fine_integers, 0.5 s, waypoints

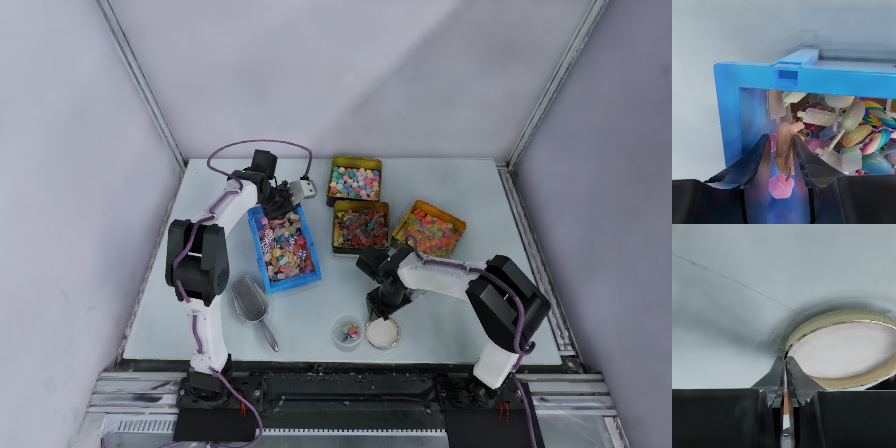R 184 -68 19, -1 0 -100, -86 -52 1, 1. L 468 192 89, 35 -36 -86, -91 -34 -23, 15. Camera -159 30 951, 56 0 -83, 0 -100 0
18358,-6780,1867,27345,-15434,-146,67,46814,19225,8917,23757,-17485,7922,1491

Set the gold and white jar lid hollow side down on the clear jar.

18331,-6798,1846,27239,-15526,-145,0,47007,19501,7889,23896,-17520,7663,1454
